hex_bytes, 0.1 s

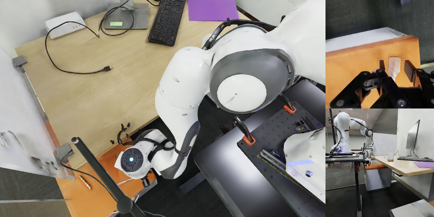R -82 873 103, 2 100 2, 40 1 -92, 41. Camera 676, 1 89 45, 100 -1 0

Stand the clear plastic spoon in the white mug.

8008008008008008008A3
